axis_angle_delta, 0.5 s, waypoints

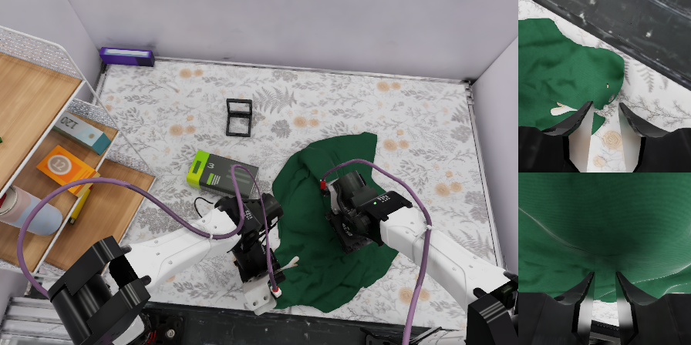R 229 -165 37, 9 6 -99, 51 -86 -1, 21. L 125 22 66, -56 -47 -68, -51 84 -16, 28. Camera 54 50 854, 39 2 -92, 8 -100 2

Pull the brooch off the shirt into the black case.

right position: 0.8 0.2 0.3; rotation: 0.24 -0.97 0.00 2.2; gripper: 2.0
left position: -0.6 -0.9 -1.9; rotation: 0.49 -0.76 -0.43 0.4; gripper: 2.8
